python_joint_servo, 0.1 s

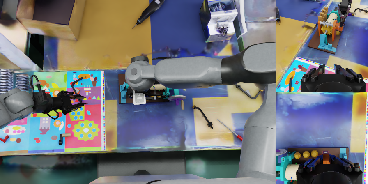R joints 26 72 -87 95 -11 9 -64, 389 13 119, 2 0 -100, -3 100 0, 18. L joints 123 27 -41 -104 -59 -11 19, 373 241 153, 23 -63 -74, -94 -34 -1, 27. Camera 136 23 1135, 26 -1 -96, -3 -100 0
right.servo_j([0.451, 1.256, -1.522, 1.666, -0.194, 0.151, -1.112])
right.gripper.move(0.018)
left.servo_j([2.155, 0.469, -0.714, -1.810, -1.036, -0.196, 0.333])
left.gripper.move(0.027)

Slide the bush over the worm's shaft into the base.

right.servo_j([0.451, 1.257, -1.521, 1.653, -0.197, 0.153, -1.108])
right.gripper.move(0.000)
